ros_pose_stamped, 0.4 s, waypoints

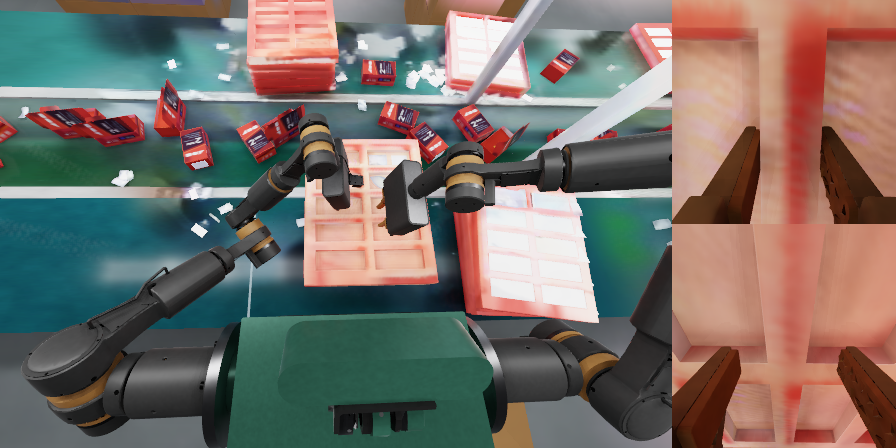R 323 -104 258, 0 26 -97, -100 0 0, 42. L 398 -15 231, 1 -27 -96, -100 -1 -1, 22. Camera 108 45 857, 30 -5 -95, -2 -100 5
right_pose: {position: {x: 0.3234, y: -0.1036, z: 0.2582}, orientation: {x: -0.703, y: 0.700, z: 0.091, w: 0.092}}
right_gripper: {position: 0.0420}
left_pose: {position: {x: 0.3978, y: -0.0153, z: 0.2309}, orientation: {x: 0.703, y: -0.698, z: 0.100, w: 0.094}}
left_gripper: {position: 0.0223}

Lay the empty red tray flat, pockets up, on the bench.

right_pose: {position: {x: 0.3238, y: -0.1032, z: 0.2773}, orientation: {x: -0.701, y: 0.701, z: 0.091, w: 0.094}}
right_gripper: {position: 0.0413}
left_pose: {position: {x: 0.3977, y: -0.0153, z: 0.2309}, orientation: {x: 0.702, y: -0.699, z: 0.100, w: 0.094}}
left_gripper: {position: 0.0000}
